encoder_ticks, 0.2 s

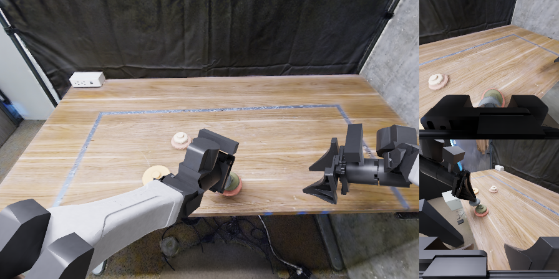R joints -18 87 56 -38 -59 -65, 327 -223 121, 44 76 -48, 87 -50 0, 74. L joints -33 94 51 10 0 0, 369 12 90, 71 -45 -54, -54 -84 0, 22. Camera 15 49 626, 68 -2 -73, -4 -100 -1
1849,3043,2689,1621,1376,1305,74,1674,3119,2627,2166,2044,2046,22

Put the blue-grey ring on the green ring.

1849,3043,2689,1621,1376,1305,74,1666,3126,2635,2187,2048,2047,0
